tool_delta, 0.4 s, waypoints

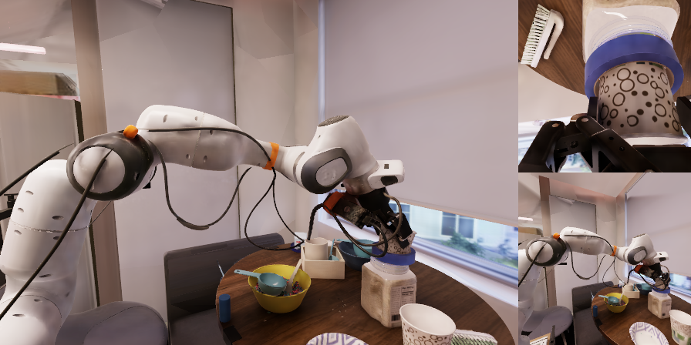R 331 234 618, 49 85 19, -26 -6 96, 74. Camera 437, 0 10 100, 100 2 0

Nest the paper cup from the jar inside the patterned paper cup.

R443499419500500500501
